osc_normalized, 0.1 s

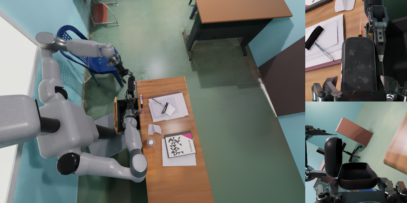R 430 165 350, 34 92 -18, 39 -31 -87, 63. L 464 212 403, 20 -66 -72, -86 23 -45, 76. Camera 424 -282 1364, 13 26 -96, 90 -44 1

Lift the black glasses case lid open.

[0.000, 0.000, 0.000, 0.000, 0.000, 0.000, -0.14, -0.010, 0.019, 0.104, 0.004, 0.017, 0.013, -0.75]
